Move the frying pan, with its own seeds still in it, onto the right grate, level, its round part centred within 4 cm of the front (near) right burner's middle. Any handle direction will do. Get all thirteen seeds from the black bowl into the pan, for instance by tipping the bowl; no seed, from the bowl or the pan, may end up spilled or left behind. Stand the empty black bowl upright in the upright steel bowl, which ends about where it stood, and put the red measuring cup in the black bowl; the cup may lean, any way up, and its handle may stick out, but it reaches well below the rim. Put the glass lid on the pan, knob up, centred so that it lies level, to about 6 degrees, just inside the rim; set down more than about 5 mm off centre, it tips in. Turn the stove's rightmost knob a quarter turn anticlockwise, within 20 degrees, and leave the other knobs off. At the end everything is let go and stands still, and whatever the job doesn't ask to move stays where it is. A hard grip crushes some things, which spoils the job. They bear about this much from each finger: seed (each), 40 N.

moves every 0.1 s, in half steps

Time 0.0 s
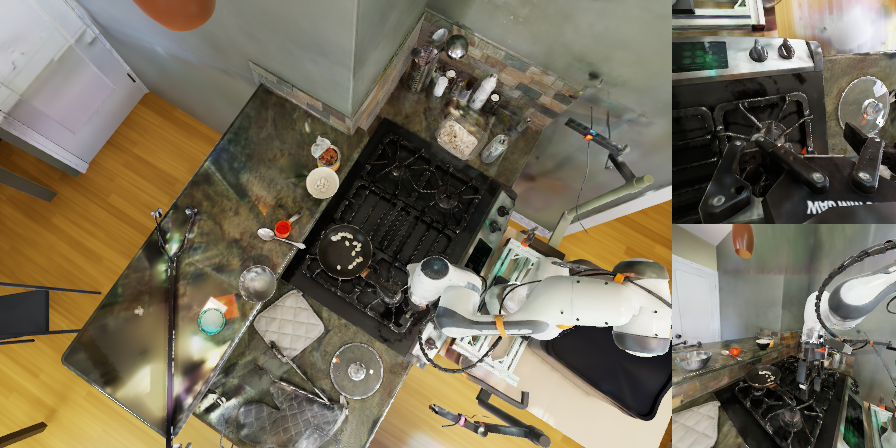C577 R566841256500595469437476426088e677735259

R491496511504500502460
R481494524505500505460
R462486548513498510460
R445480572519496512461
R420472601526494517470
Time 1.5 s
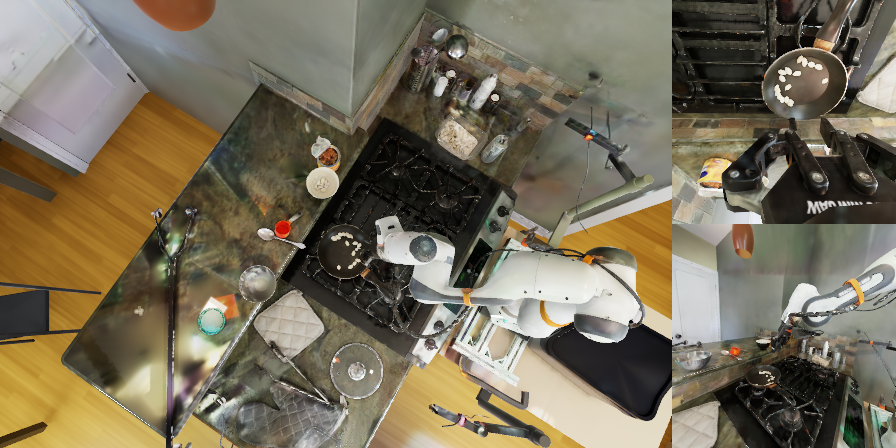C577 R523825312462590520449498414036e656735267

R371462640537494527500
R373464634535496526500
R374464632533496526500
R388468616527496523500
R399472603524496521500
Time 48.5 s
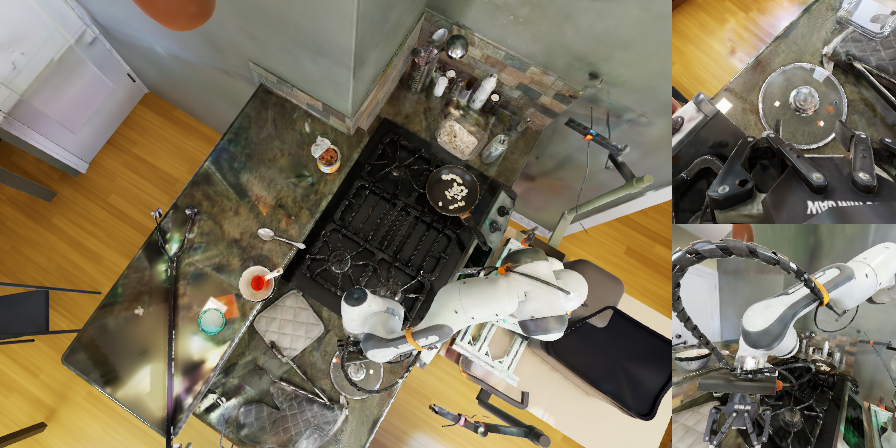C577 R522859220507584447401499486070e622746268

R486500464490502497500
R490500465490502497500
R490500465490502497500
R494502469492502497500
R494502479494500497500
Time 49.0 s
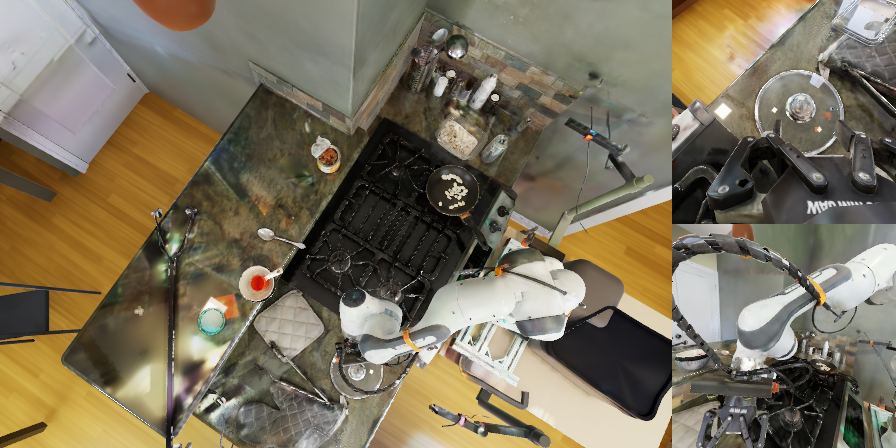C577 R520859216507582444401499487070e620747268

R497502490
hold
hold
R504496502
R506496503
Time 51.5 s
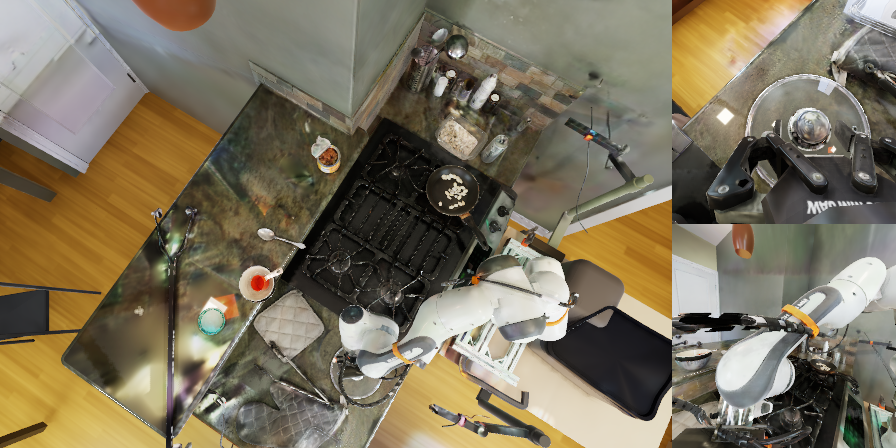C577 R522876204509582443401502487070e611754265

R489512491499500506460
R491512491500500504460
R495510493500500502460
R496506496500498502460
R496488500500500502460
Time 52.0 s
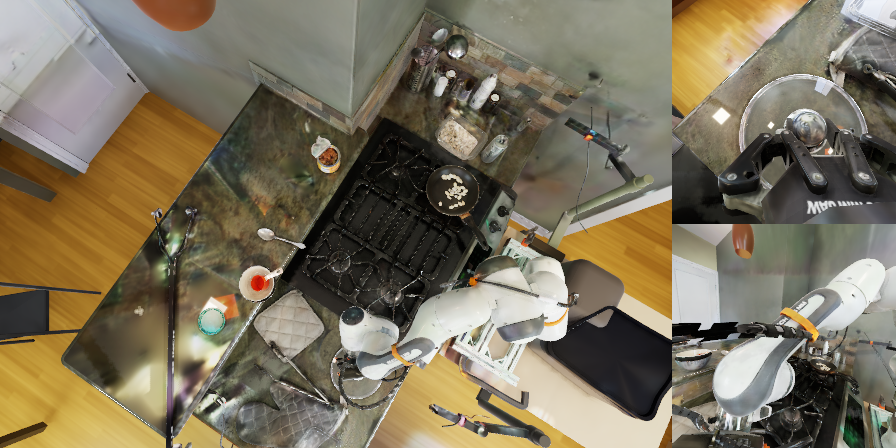C577 R521877203508582443401500487044e610755264

R498474504500500500460
R499446508500500500460
R499420512500500500460
R502398516
R510382521
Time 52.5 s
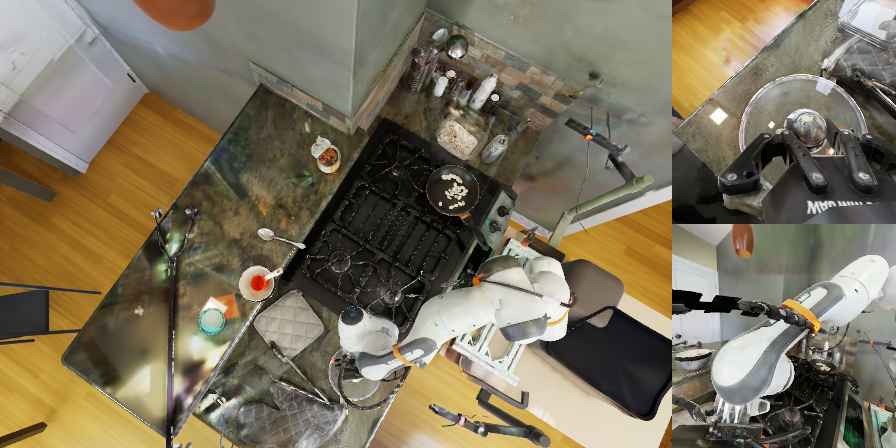C577 R519871203506581442401498486044e612753264

R513394524
R517410526503502494490
R518440522505502495490
R520462520505502493490
R520476520505502493490
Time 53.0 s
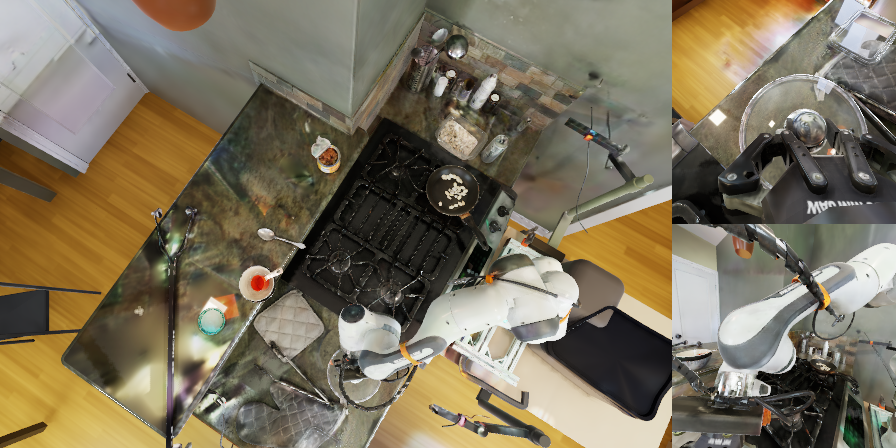C577 R519861204506581441401497486044e617749265

R520480520505502493490
R518480520505502493490
R518480518505502493490
R516480518505502495490
R512482514
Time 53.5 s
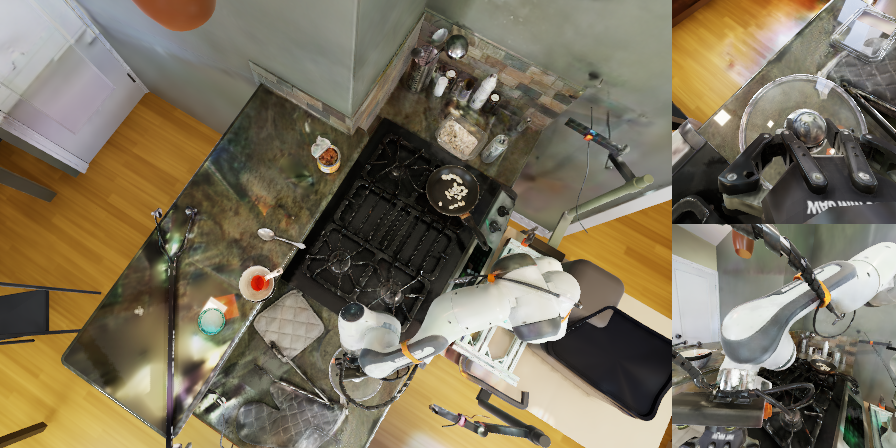C577 R520859205507581442401500487044e618749265

R509490509
R508496503
R504504500
R500506498
R496506498
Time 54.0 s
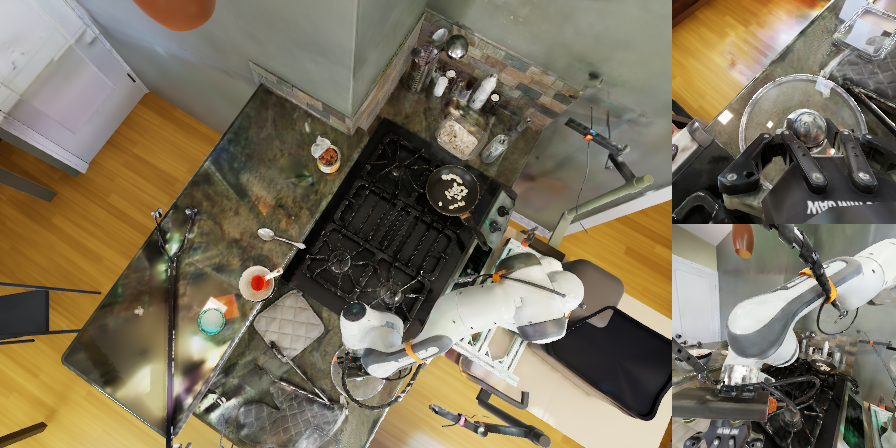C577 R522858206508582443401501487044e620747265

R494504497
R494502497
R494502497
R494502497
R494502497
R494502497
R499494510
R503486525500504502490
R516470552500510502490
R527452580500514502490
R549432611500520500490
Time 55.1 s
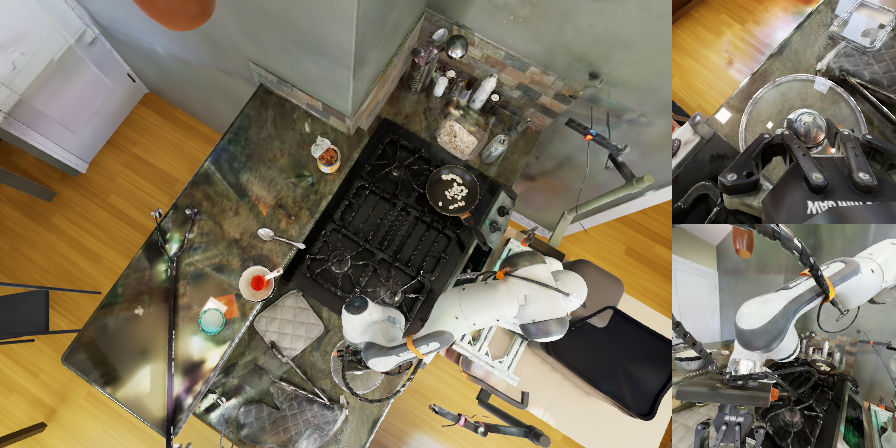C577 R521856213505583444400500491044e623745266

R567414631498524500490
R586412645496526500490
R597416650494528501490
R607434652494526501490
R613450648494524503490
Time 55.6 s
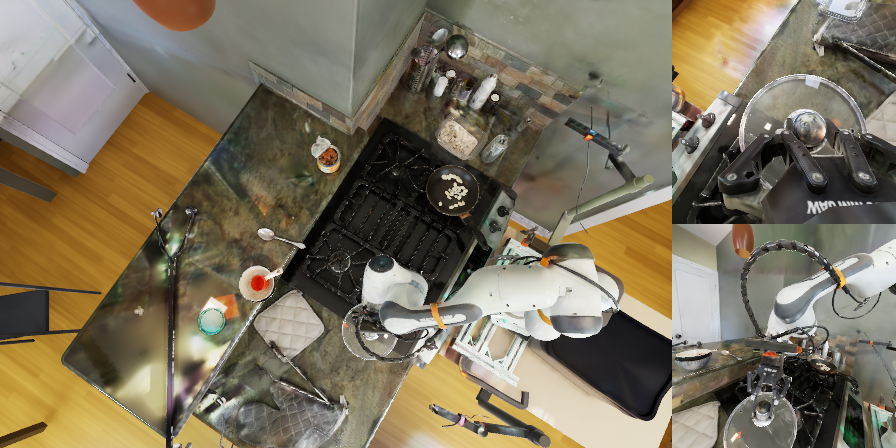C577 R533844243497583445400501507044e642737269

R616470645494522503490
R616482643494522503490
R616488641494520503490
R614490640493520505490
R614492642495518505490
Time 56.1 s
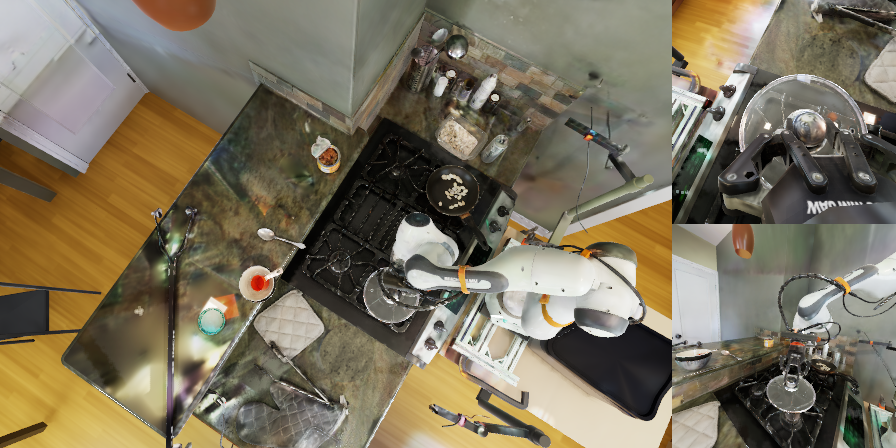C577 R551842273488582445403502523044e658734269

R614492644498518504490
R612492644498516504490
R610492644498516504490
R608492644498516504490
R606494643498516504490
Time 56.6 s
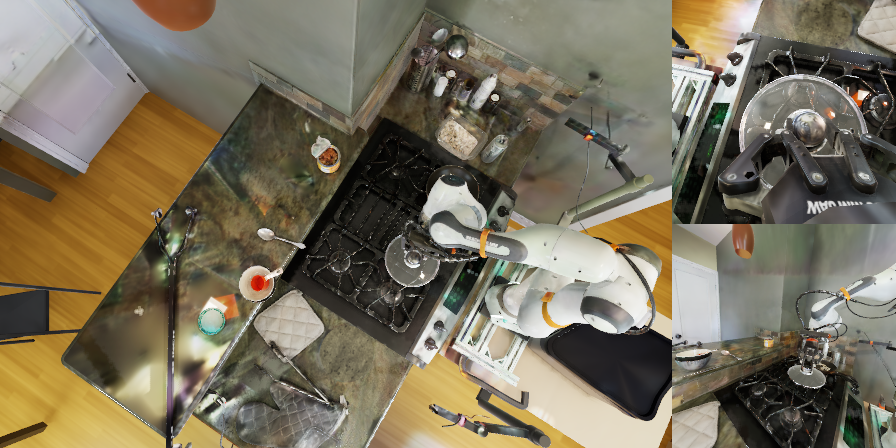C577 R570842303481582447407501536044e666734269

R604494643498516504490
R600494643498516502490
R595492646498516502490
R591494652498516502490
R590496656496514502490
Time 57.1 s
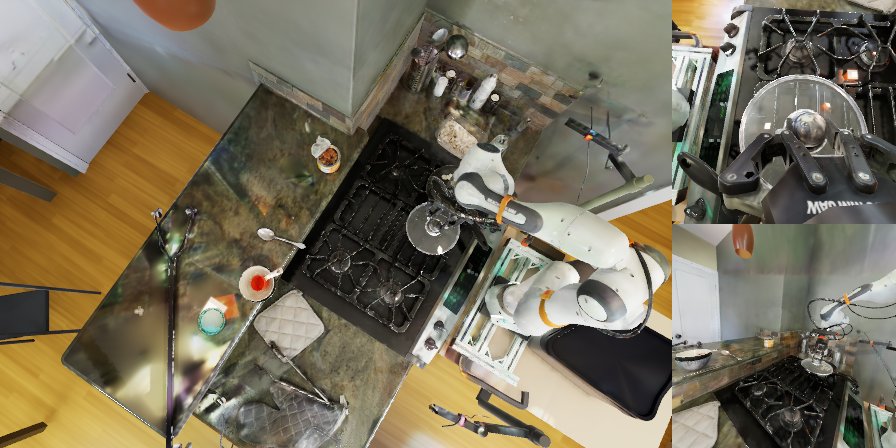C577 R589842331472583451413500549044e667734273

R590500658496514502490
R588502657496512500490
R584504655496512500490
R572504637496510500490
R562504620496508500490
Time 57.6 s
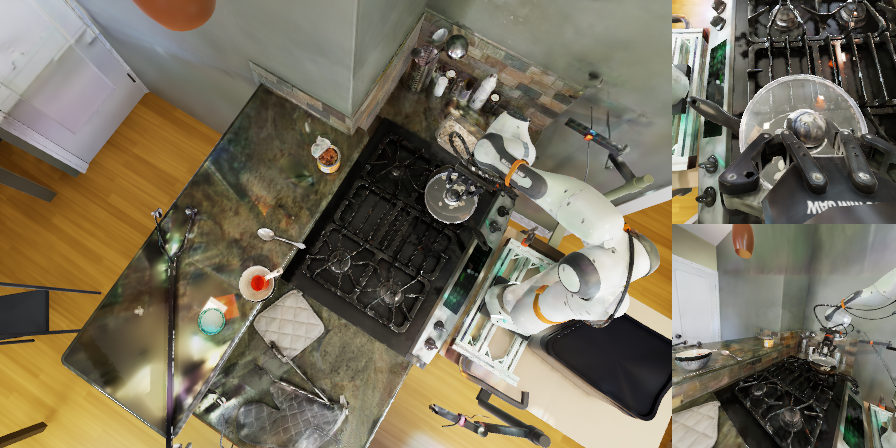C577 R607842358466583455420500560044e661736283

R542502590
R526500566
R507496539496498504490
R497494522495498505490
R493492509495498507490
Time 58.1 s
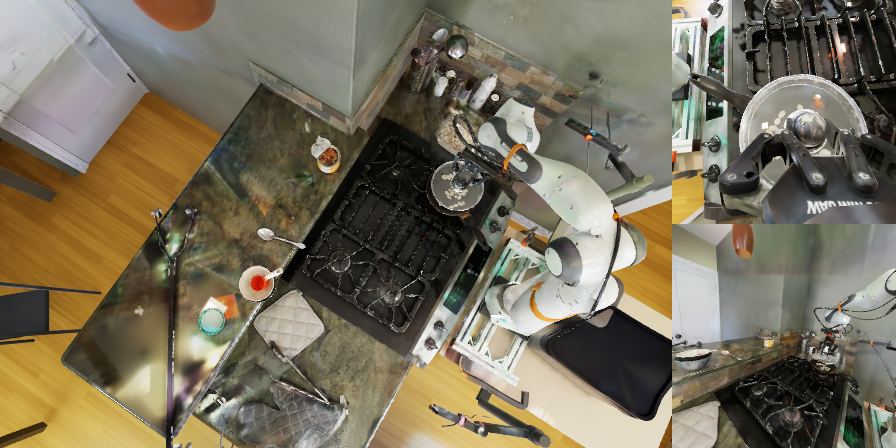C577 R612843368468583455421502561044e656738291

R491492505497498508490
R492492503497498508490
R492492503497498508490
R494492503497500508490
R496496504
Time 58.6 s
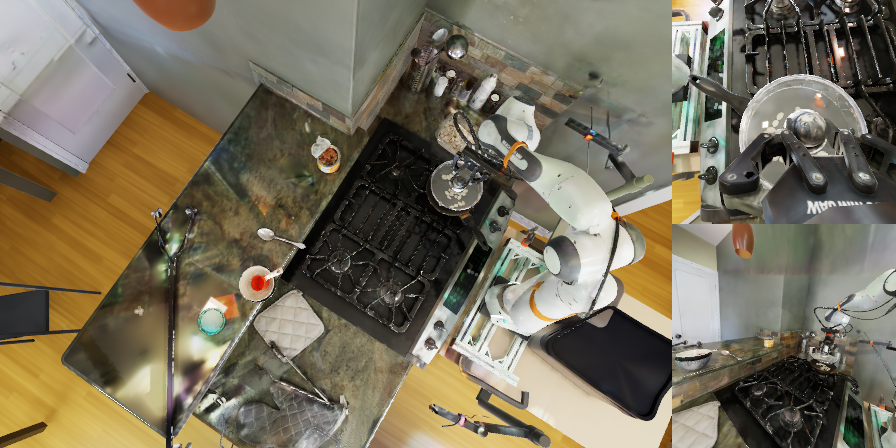C577 R611842368466582454421501561044e656738291

hold
hold
hold
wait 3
R500512498
R500526498
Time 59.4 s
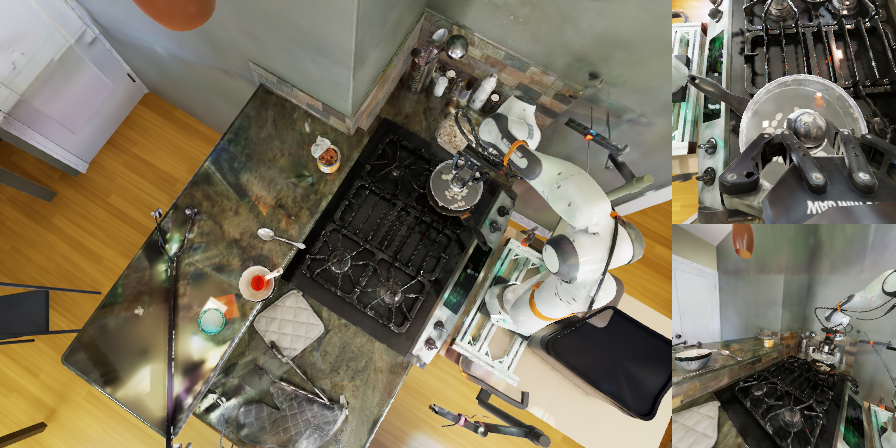C577 R611842369465581454421501561044e655739292

R500546496
R500562496
R502566498
R502564498
R502552500
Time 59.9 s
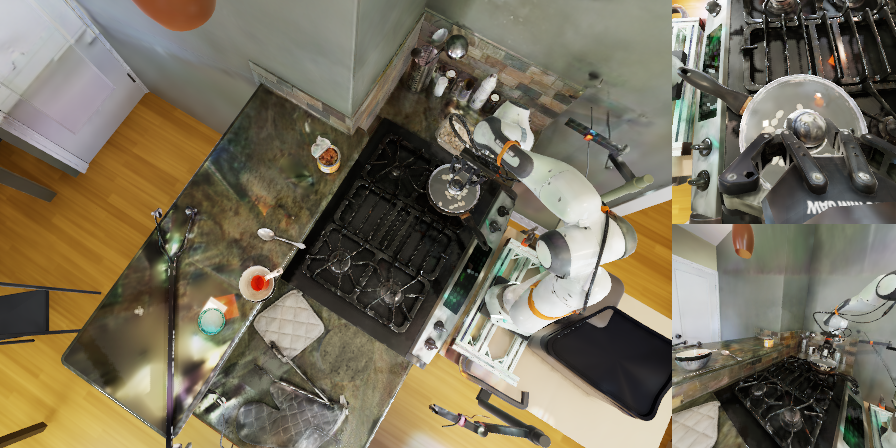C577 R611851368465581452420502560044e653740296

R500540500
R500530500
R500524498
R500522498
R500520498
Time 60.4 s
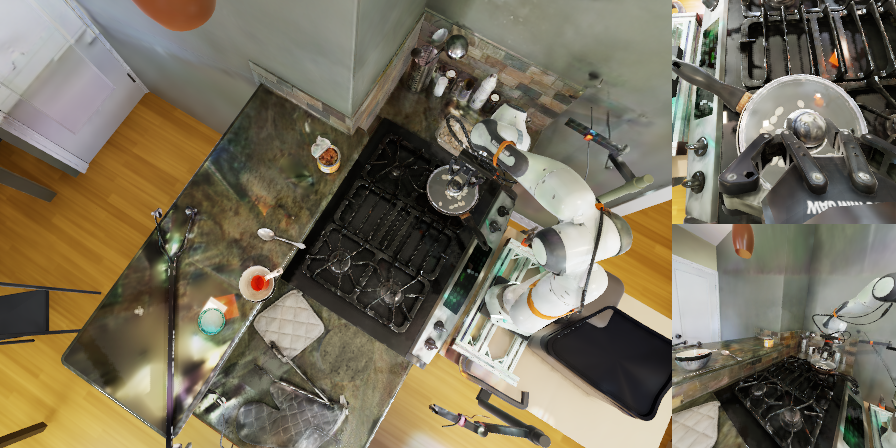C577 R611855368465581452420502560044e651741297

R500518498
R500514498
R500512498
R500512498
R498510498
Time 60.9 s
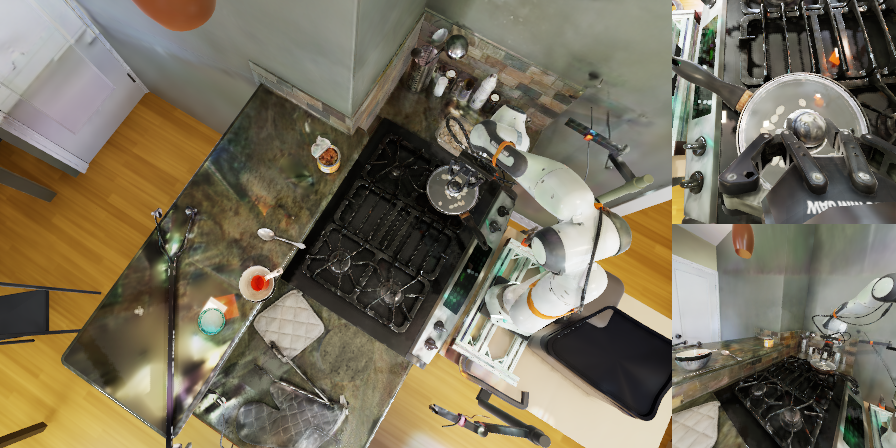C577 R612857368465581453420501561044e651741298

R498504498
hold
hold
hold
R500502496
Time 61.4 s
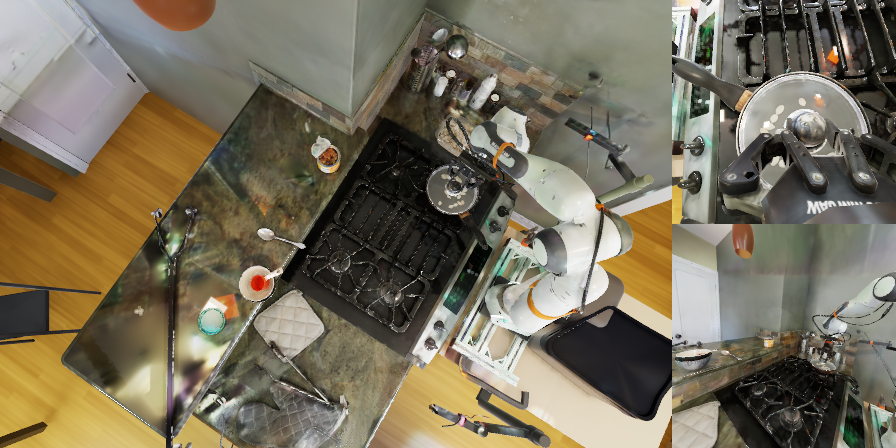C577 R612857369465582454421500561044e651741297

R500502496
R500502496
R500502496
R500502496
R500502496
R500502496498498500530
R500502496498498500530
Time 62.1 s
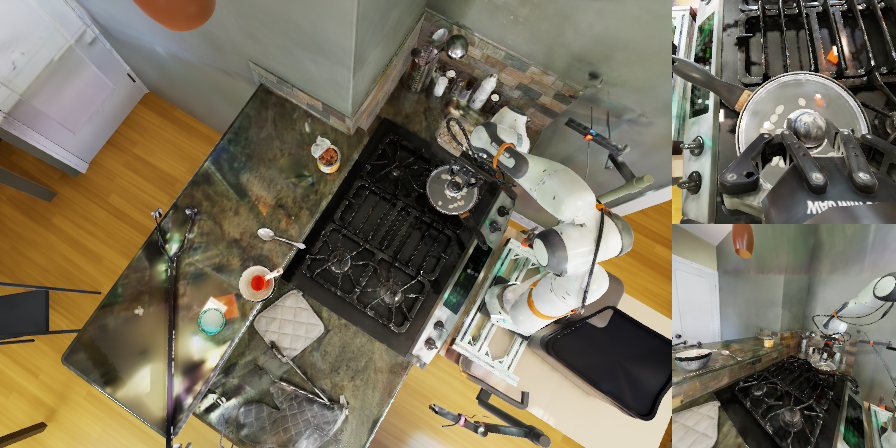C577 R611857368465582454421500561047e652741297

R500502496498498500530
R502500498498500500523
R509486509500500500514
R512472516500500500506
R519442524
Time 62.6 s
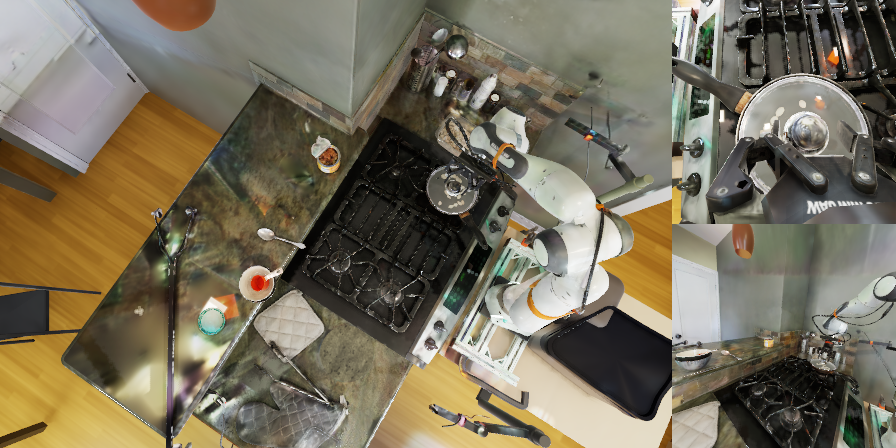C577 R611856368465581454420500561074e652740296

R526416533
R549404530500514498500
R572406523499528494500
R593434497499548492500
R606462474497562490500
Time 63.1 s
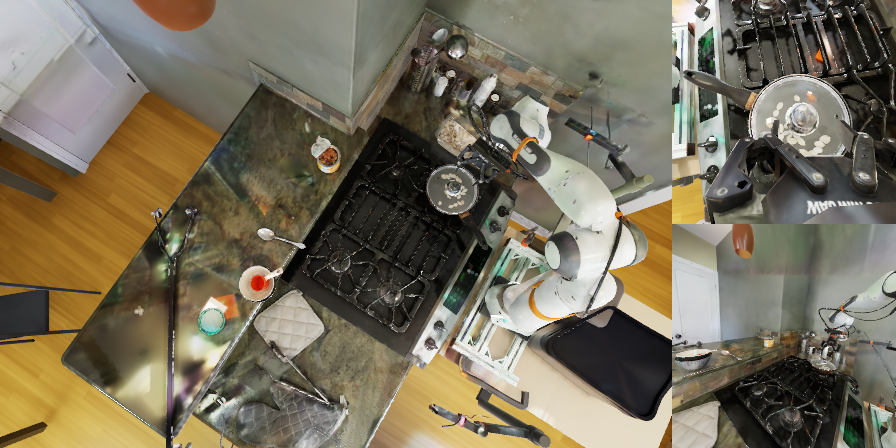C577 R619843373458581460430499571074e659738291

R608486452497572490500
R608500442499576492500
R602502438501580492500
R600502437501580494500
R598502437501580494500
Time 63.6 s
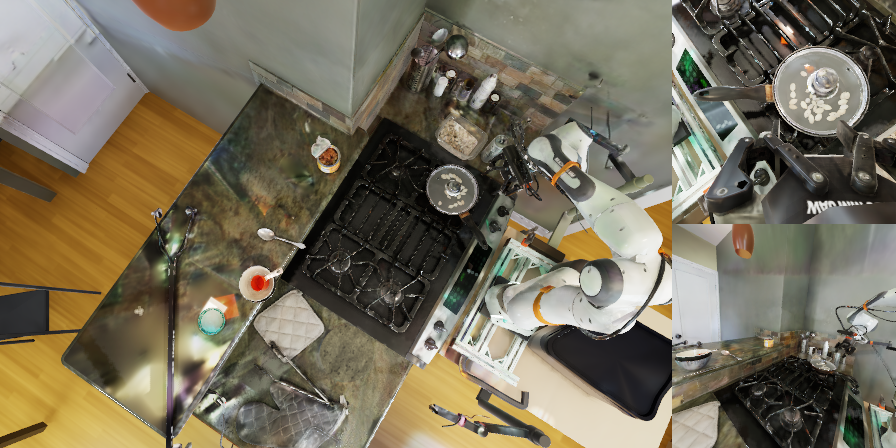C577 R639843366447583482471502596074e674735270

R598504439503580494500
R602524442503580494466
R603544444503580494466
R603580448501576494468
R602606452501570494478
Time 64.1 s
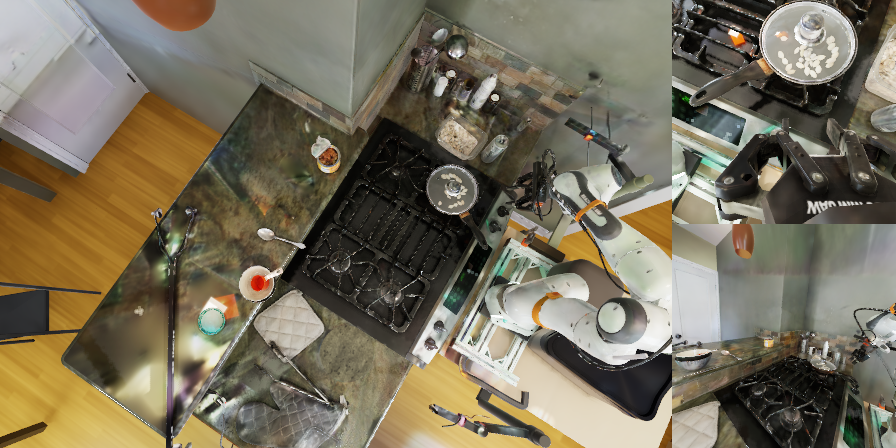C577 R659851358447584510520501598048e681738248

R593624461499560494487
R584632468498554496500
R569618478498544500500
R562608485498534498500
R551584494498524498500
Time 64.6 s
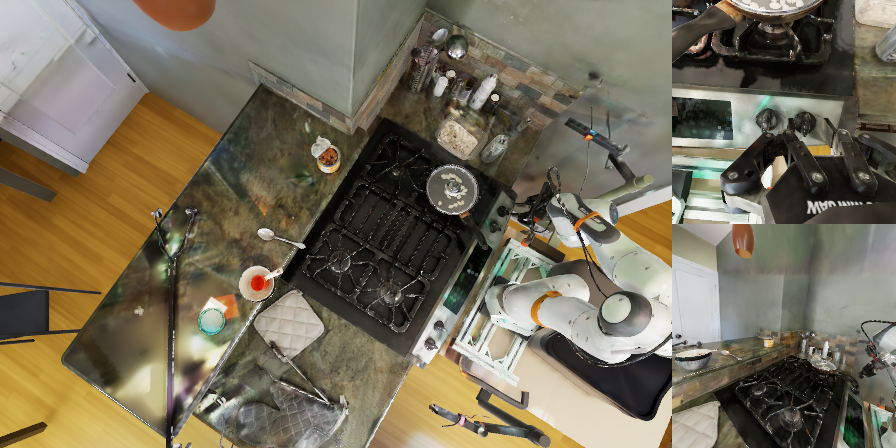C577 R672871351453585526549500587040e682738249

R540564499496516496500
R528542503496508496500
R519524506
R515512510
R515506512
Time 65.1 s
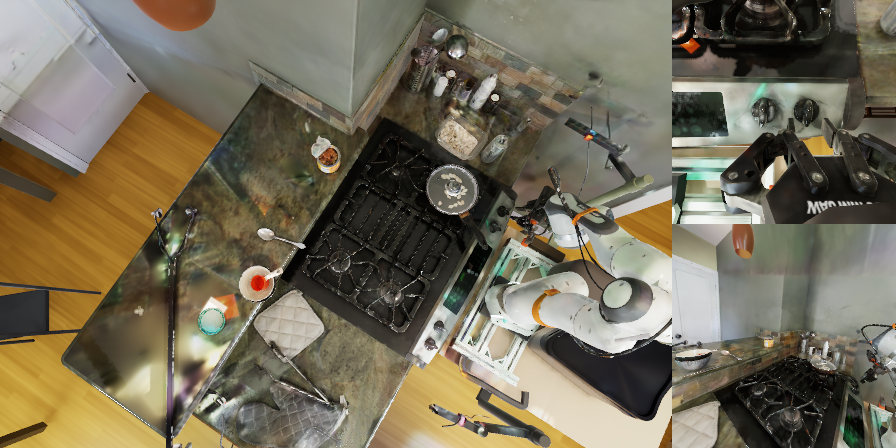C577 R675877350456586527553501585040e683737256

R513504512
R513504512
R511504509
R507504507
R505504505
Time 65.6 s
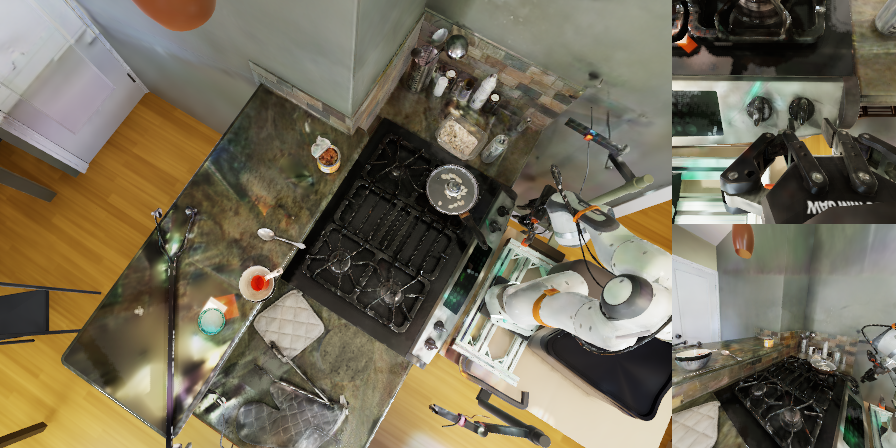C577 R677878351456586527553500585040e684737258

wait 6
R498498498
R498498498
R498498498
R498498498
R494506501
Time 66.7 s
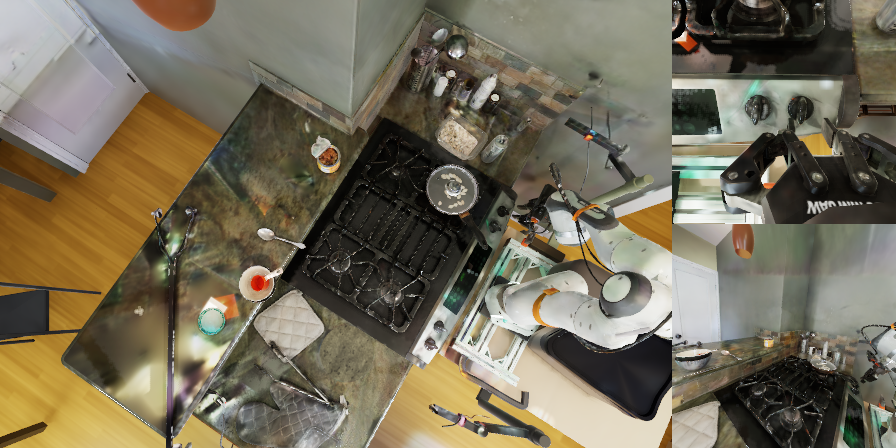C577 R677878352457586527553500585040e683737260

R489516505
R485532510
R480546512
R484554514
R490554515497498494500
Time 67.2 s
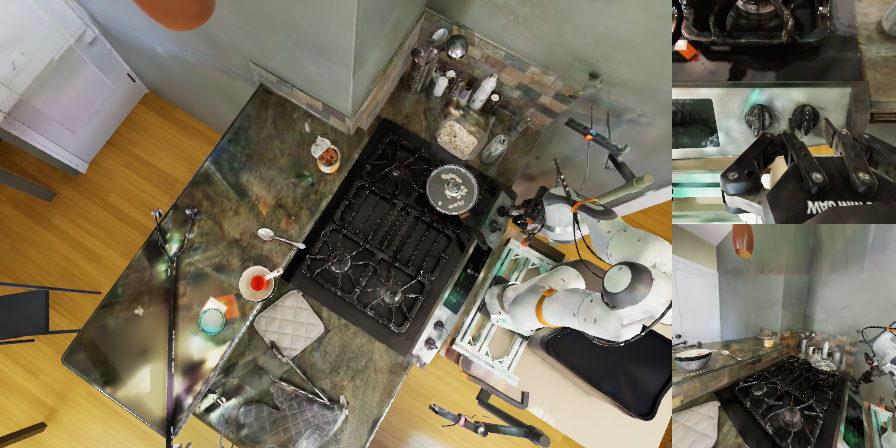C577 R672883353454584529554501584040e685737267

R498546516497498494500
R502538514497498492500
R507526513497498494500
R505516509496496496500e452498547
R505508507
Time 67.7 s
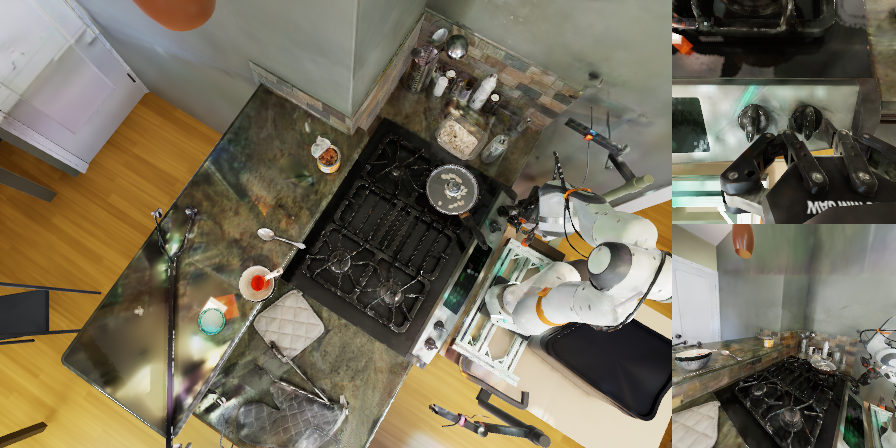C577 R671888354456585529554500584040e679736278

R503504506
R502502504498498500460
R500502504498500500460
R500502502500500500463
R500502500500500500472
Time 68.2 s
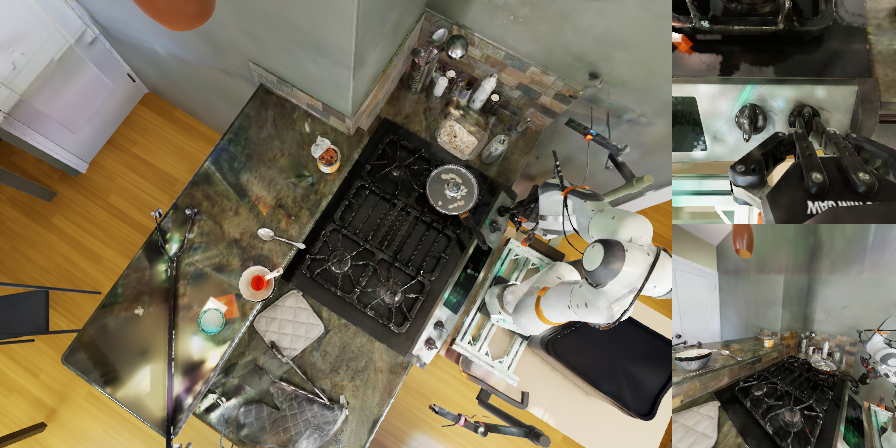C577 R672889355457586528554500584015e677736280

R500500500502494498482
R500498496504488496487e505500493
R500498496511476493487
R500498496517466490487
R500498496524450485490
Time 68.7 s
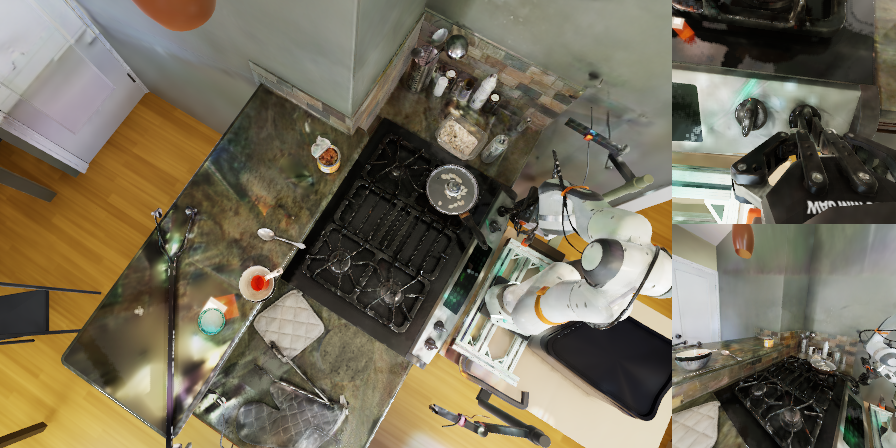C577 R672889355457586528543493590013e676736281

R500498496530440481490
R500498496535430478490
R502498496539422474490
R502498498542416473490
R502498498543414473490
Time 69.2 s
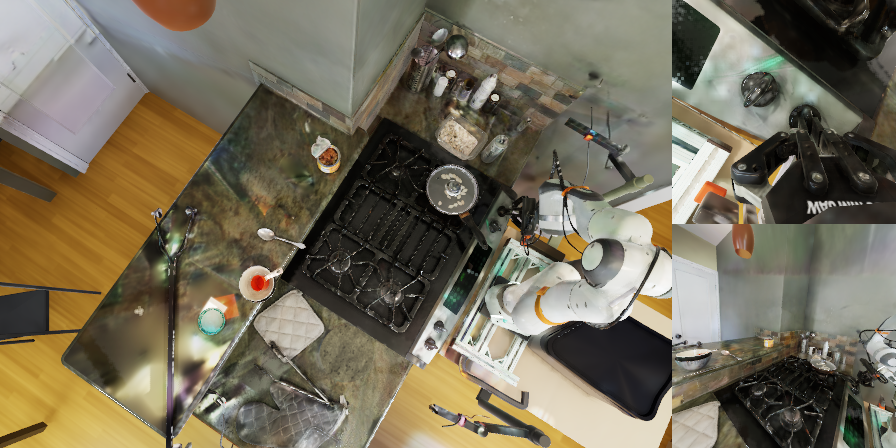C577 R672889355456586528497468595013e676736281

R502498498543414473490
R502498498544414471490
R502498498542418473490
R502498498539424474490e515502490
R502498498533436478490e515500490
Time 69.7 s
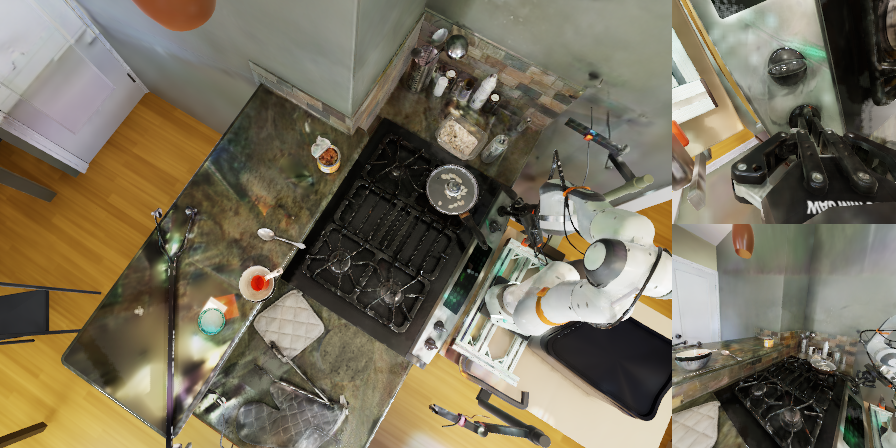C577 R672889355456585528447450569013e678736280

R502498500528444481490
R502496500520458486490
R502496500515470490490
R500496500509480493490
R500496500507488495490
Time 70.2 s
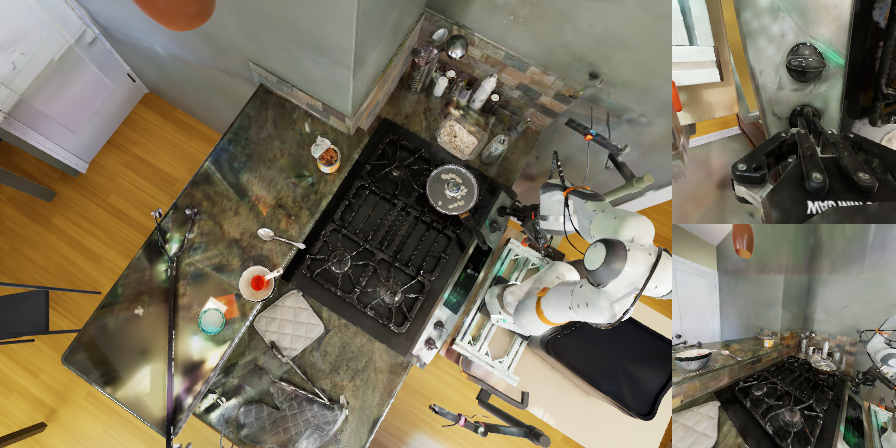C577 R672889355456585528431448550013e678736280

R500496500504492496490
R500496500502494498490
hold
hold
hold
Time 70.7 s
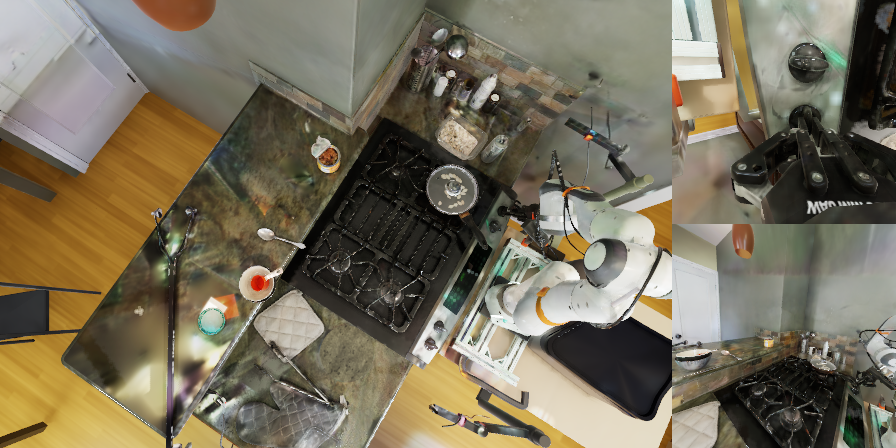C577 R672889355456586527428449547013e678736280

hold
hold
hold
hold
hold
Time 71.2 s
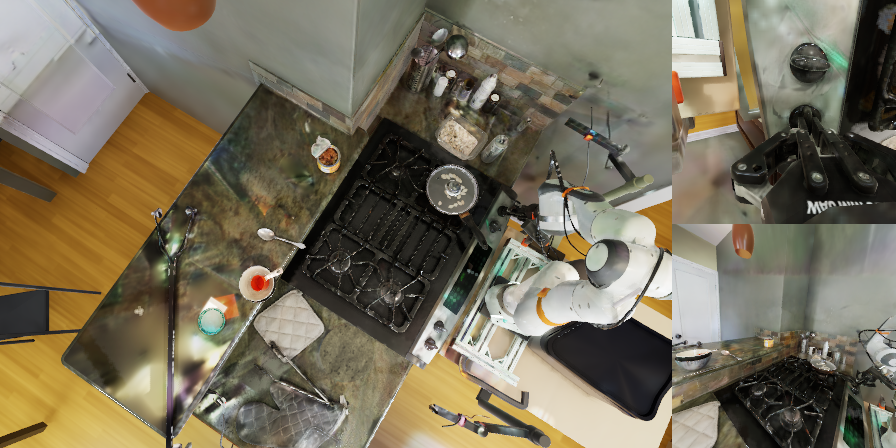C577 R672889354457586527427449546013e679736280

hold
hold
R500496500500504502527
R500498500500504502527
R500496500500504502527
R500500498500504502518
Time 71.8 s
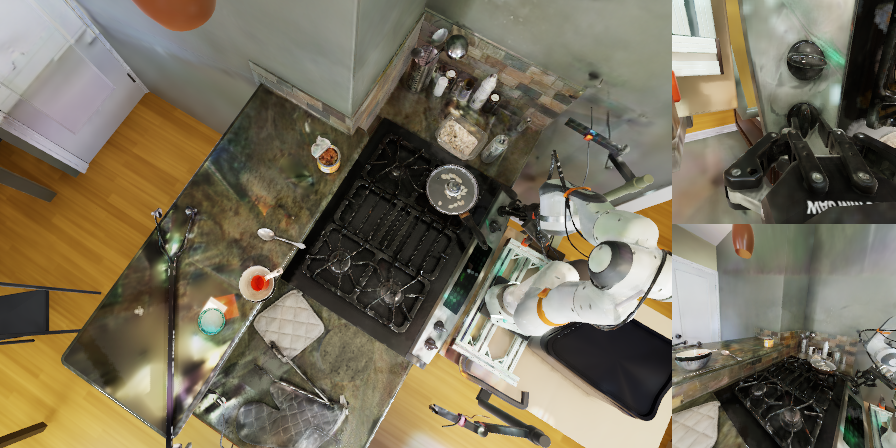C577 R672888355456585528428448546035e680736278

R507490491498502500509
R514482486
R520452480
R522426481
R520408482
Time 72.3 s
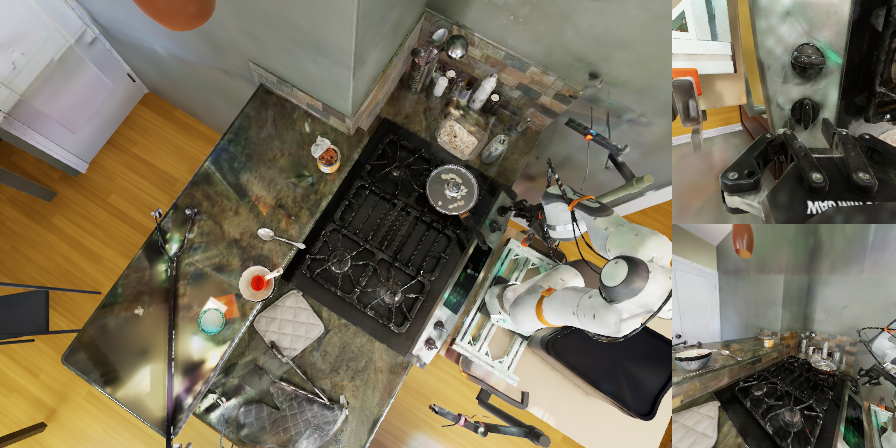C577 R676882353458587526427451547040e684737266

R514400484504502504500
R502418482
R494438481
R486470480
R482492482494498503500
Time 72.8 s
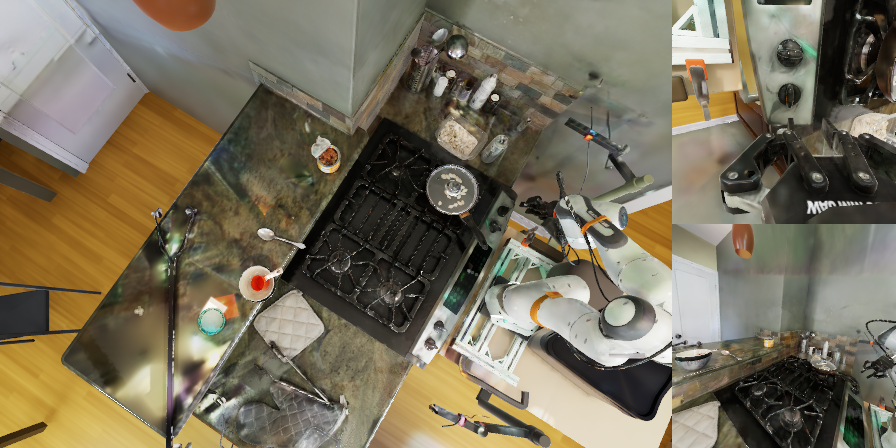C577 R680867353458585532429447546040e682739245

R480508482492498503500
R482514482490496501500
R484516484490496501500
R486514484490496501500
R489514487492496501500
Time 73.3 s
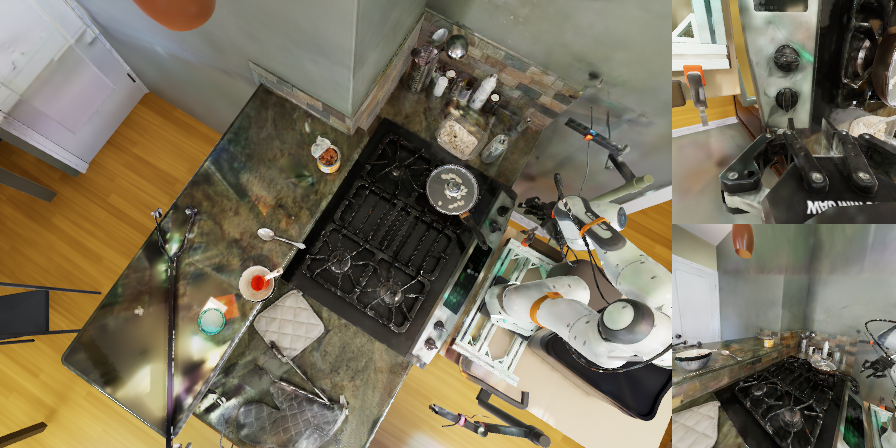C577 R678867352457585530429447547040e682739243

R497512490494498501500
R501508494
R502504498
Re491496511
R502498504
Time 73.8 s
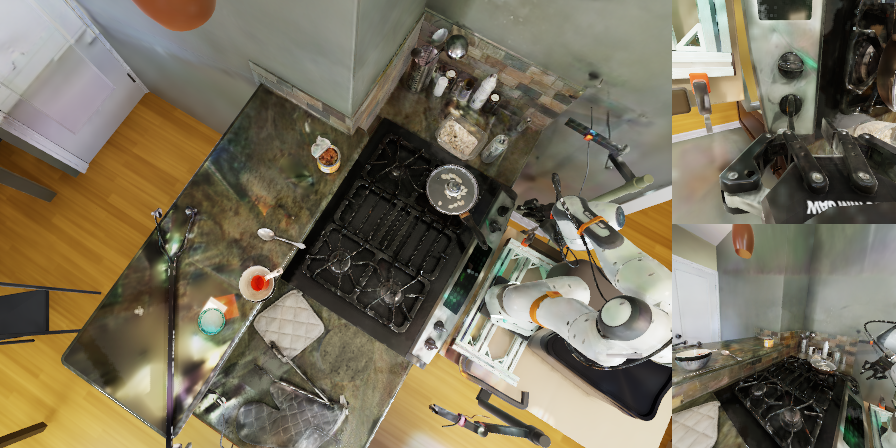C577 R678869350457586527428449548040e681739245

R501496506
R501496508
R501496506
R500498504
hold
